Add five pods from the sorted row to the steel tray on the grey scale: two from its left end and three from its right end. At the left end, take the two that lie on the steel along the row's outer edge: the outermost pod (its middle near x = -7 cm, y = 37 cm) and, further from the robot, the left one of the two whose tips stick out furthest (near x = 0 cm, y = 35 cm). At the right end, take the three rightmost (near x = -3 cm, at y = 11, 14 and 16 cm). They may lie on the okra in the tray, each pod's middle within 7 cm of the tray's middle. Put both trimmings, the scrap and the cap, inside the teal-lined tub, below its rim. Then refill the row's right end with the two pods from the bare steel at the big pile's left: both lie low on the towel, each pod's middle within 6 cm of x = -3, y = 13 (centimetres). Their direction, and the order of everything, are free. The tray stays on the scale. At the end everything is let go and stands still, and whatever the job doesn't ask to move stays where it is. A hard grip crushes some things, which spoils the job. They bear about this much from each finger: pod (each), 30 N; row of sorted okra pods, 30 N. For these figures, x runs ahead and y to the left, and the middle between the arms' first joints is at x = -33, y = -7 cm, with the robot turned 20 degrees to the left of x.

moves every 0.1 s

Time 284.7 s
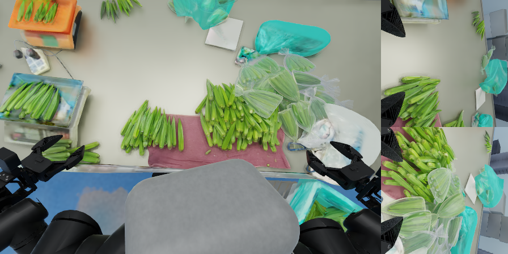C575 R616661280472556578594499534092e577645169 L395663284533556577592499461093e428646173

R493511492496500499460
R487522485493500497460
R477537476488501496460
R470548469485501495460e493470461
R466553468483500496469e501465461
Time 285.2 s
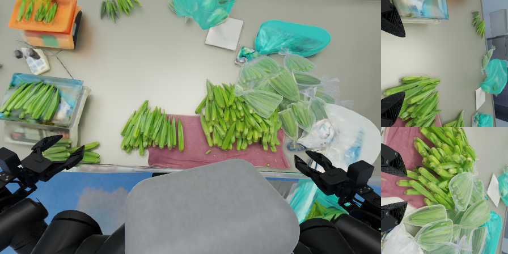C575 R607678270479571567595498532038e574638159 L395663284533556577592499461093e428646173

R465557466481499496480
R468554475483499495492
R470553479484499496500e522488496
R478539488487499497500e529493504
R486527492490498498500
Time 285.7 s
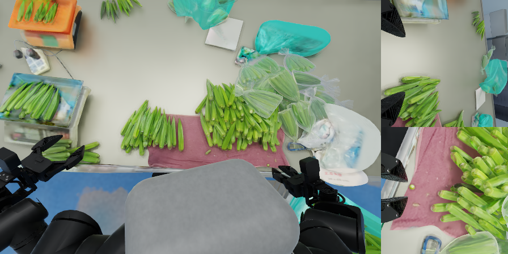C575 R595703259485589544595500531025e581630154 L395663284533556577592499461093e428646173

R494512499496499498500
R498504501
hold
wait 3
R500501501
R499503502
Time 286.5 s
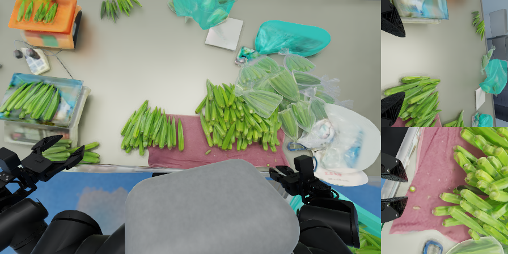C575 R594705259486590542595500532025e583631156 L395663284533556577592499461093e428646173

R499504502
R499503502
R500502502e509497502
R500503502e510497502
R501504500
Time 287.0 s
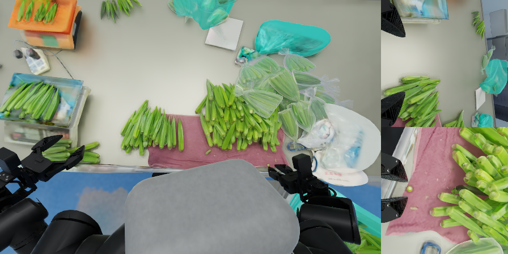C575 R594706260486590542595499532025e585631157 L395663284533556577592499461093e428646173

R500504500
R498503502
R498502502
R499503502
R499504501e507499502
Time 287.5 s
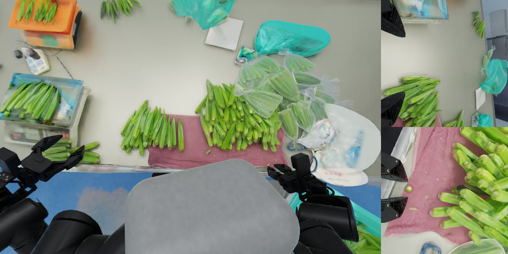C575 R593708261486590542595500532025e586632158 L395663284533556577592499461093e428646173

R499504502e508498502
R499504501
R499503500
R498502501
R498503502
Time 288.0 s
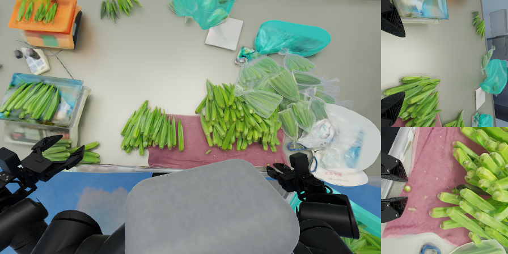C575 R593709262487590542595499532025e588631158 L395663284533556577592499461093e428646173

R498504503
R499504502
R499502502
R499503501e506498502
R500504501e506498501
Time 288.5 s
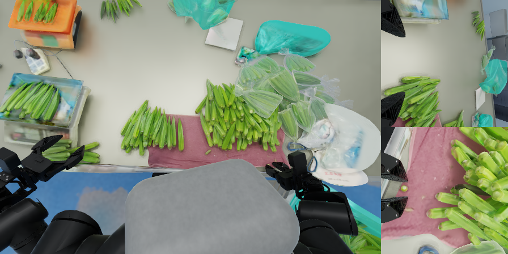C575 R593711263487590542595499532025e589632159 L395663284533556577592499461093e428646173

R500504498
R499504498
R499504499
R499504499
R499504500
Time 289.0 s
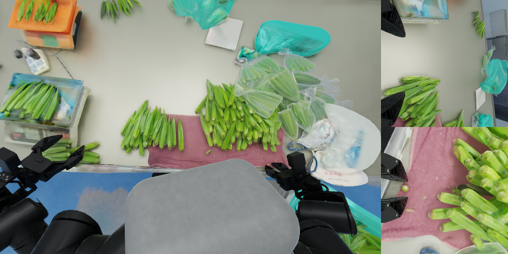C575 R593712263486590542595500532025e589632159 L395663284533556577592499461093e428646173

R499504500
R499504500
R500504500
R500500500
R500500500
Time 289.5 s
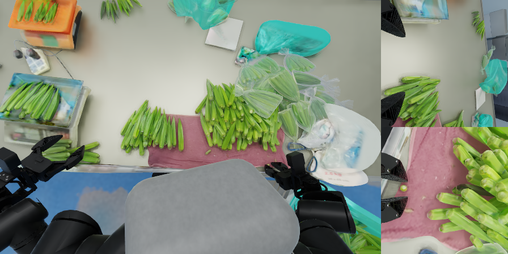C575 R593713263486590542595499532025e589632160 L395663284533556577592499461093e428646173

hold
hold
R499500500500499500475
R499500500500499501475
R499500499500499501484
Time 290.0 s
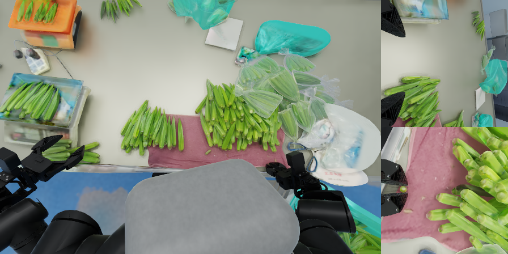C575 R593713264486590542594500533011e589632160 L395663284533556577592499461093e428646173

R501500499500500500490
R501500499500500500490
R501500499500500500490
R501493499
R500485500
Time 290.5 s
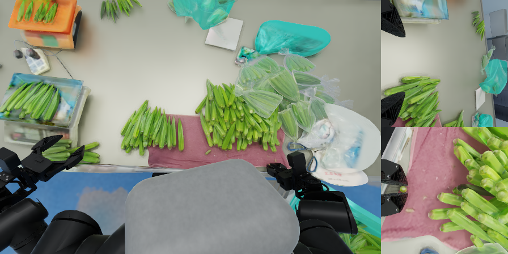C575 R593712263486590541595500532011e590631159 L395663284533556577592499461093e428646173

R508473494
R518466487
R531470476499500499490
R537474469
R543484460
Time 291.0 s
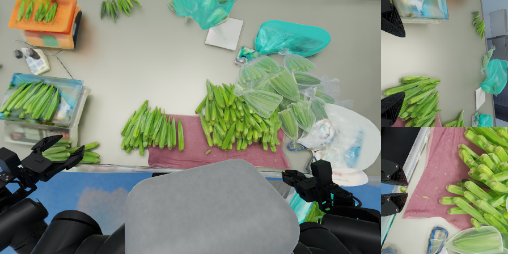C575 R604697253484589542594501534011e589621151 L395663284533556577592499461093e428646173

R545494455498502498490
R546502450497502498490e491466479
R545505451e495468484
R546510446497502499490
R544513446497502499490
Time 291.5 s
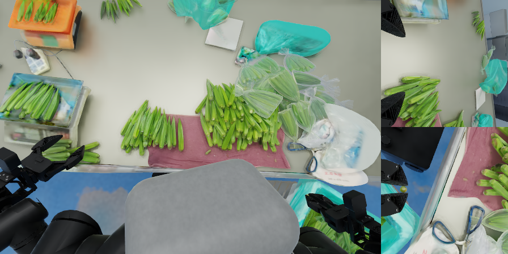C575 R626699229486591540594499534011e585607142 L395663284533556577592499461093e428646173

R541518451
R539522453497501500490e511491501
R536526457497501500490e516495505
R533530460
R526537465
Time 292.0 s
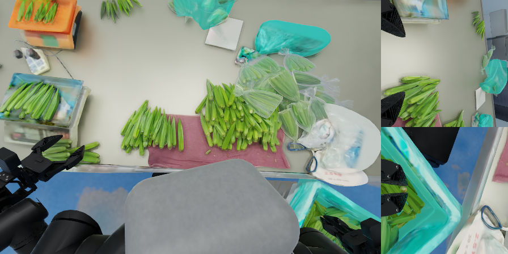C575 R644711206487592538594500533011e589607144 L395663284533556577592499461093e428646173

R522542471498501500490
R515547481
R510551489
R504545495
R501536498
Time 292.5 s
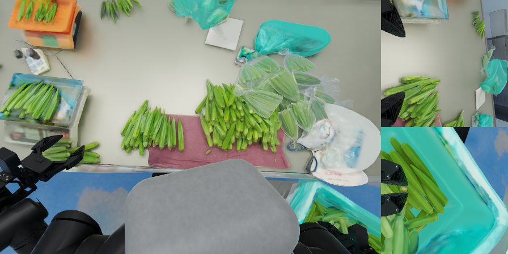C575 R650734198488592536595500533011e596618153 L395663284533556577592499461093e428646173

R500524501
R500515501
R500507502500500500514
R499503502500500500514
R499502502500499500511
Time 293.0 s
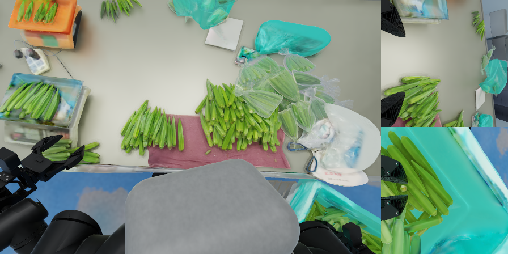C575 R650739197487592536595500532021e597622156 L395663284533556577592499461093e428646173

R499501502500499500505
R499501502
R499500502
R499500502
hold
